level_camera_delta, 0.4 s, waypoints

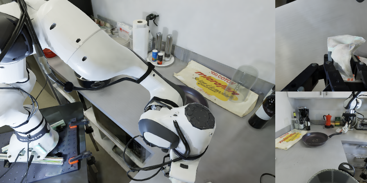R 137 633 226, -1 100 1, 88 0 47, 31. Camera 779, 0 70 72, 100 0 0

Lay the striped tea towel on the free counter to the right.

R506508496499503500469
